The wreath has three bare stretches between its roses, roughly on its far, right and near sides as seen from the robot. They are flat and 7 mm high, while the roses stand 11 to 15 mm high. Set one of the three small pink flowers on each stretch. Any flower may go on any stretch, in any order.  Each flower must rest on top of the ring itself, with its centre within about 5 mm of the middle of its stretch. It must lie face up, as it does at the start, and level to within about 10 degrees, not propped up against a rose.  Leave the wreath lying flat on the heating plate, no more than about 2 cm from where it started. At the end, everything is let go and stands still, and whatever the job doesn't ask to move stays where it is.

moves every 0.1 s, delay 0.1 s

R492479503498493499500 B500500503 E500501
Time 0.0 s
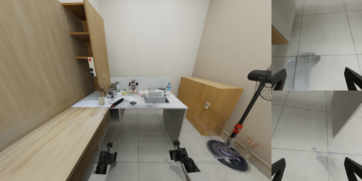C520 R588690372507560580599486501089e581663221 L441695371493563577599514498089e449663220 E500520

R482458507496486498500 L499498501
R482440513498483497500 L499498501
R487434516499483496500
R487439513498484496500
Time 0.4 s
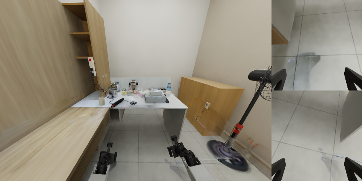C520 R579673374490565576596486524089e593659227 L441695371493563577599514498089e449663220 E500520

R484441512497483496500
R483441512497483496500
R483437510495480495500e637397568
R482426510493476493500e637377579
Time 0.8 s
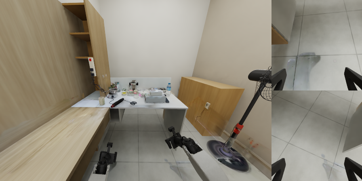C520 R572659377479565573591487539089e612651238 L441695371493563577599514498089e449663220 E500520

R481415510491472492500e632359588
R491422509492477492500e616367578
R493414508491475492500e606358580
R501428504491479492500e593368566
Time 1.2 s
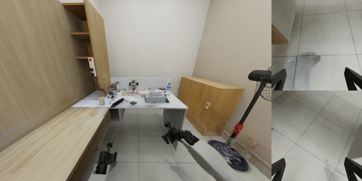C520 R563648381469566568584486553089e628638250 L441695371493563577599514498089e449663220 E500520

R499420504489477492500e582363568
R505430502490481492500e572373557
R503419505489477492500e563368561
R507428504490481493500e555378551
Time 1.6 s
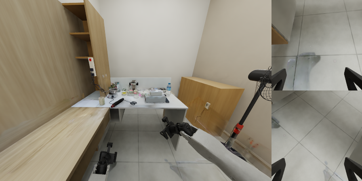C520 R558638382462569562576485563089e638624261 L441695371493563577599514498089e449663220 E500520

R503416506490477493500e546374556
R507425505490481493500e541383547
R503412508490477493500e533379552
R505420507491480494500e529388544
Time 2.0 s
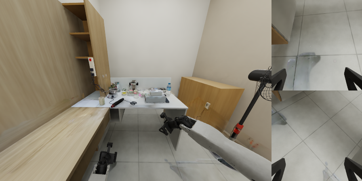C520 R555630382457572554568486572089e643611269 L441695371493563577599514498089e449663220 E500520

R508428506492483494500e526397537
R502416508492479494500e519393543
R504424508493482494500e516402536
R498411510492478494500e508397542
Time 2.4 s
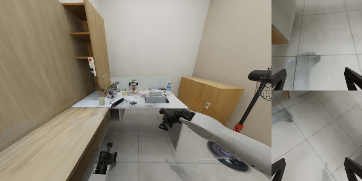C520 R553622383454575547560487579089e646599275 L441695371493563577599514498089e449663220 E500520

R499420509493481495500e507405536
R501429508494484495500e506414530
R495417510494480495500e498409536
R497426509495483495500e498418530
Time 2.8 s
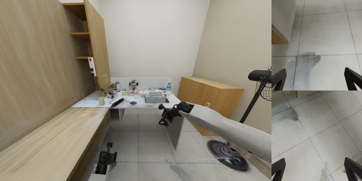C520 R551613384451578539551490585089e647587281 L441695371493563577599514498089e449663220 E500520

R491414511494478495500e489412536
R492424510495481496500e490422531
R487414512495478495500e481417537
R488425510496481495500e482427531
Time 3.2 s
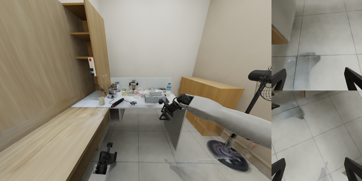C520 R551602386448580530542493591089e646575286 L441695371493563577599514498089e449663220 E500520

R481416511495477495500e473423536
R485428510497481496500e477433529
R481420512496479495500e468431533
R477413512496476495500e458429537
